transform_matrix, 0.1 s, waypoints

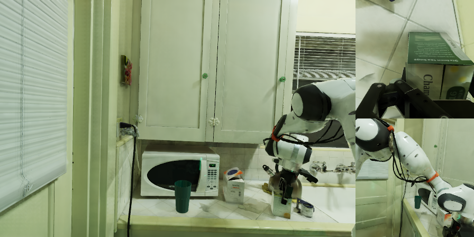R 487 -340 79, 11 13 -99, -71 71 1, 76. Camera -80 524 511, 91 -41 -4, -41 -91 4
matrix: -0.697 -0.709 0.111 0.487 -0.698 0.705 0.125 -0.340 -0.167 0.010 -0.986 0.079; gripper: 0.076

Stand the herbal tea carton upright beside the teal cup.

matrix: -0.692 -0.712 0.122 0.493 -0.701 0.702 0.122 -0.345 -0.173 -0.001 -0.985 0.074; gripper: 0.034
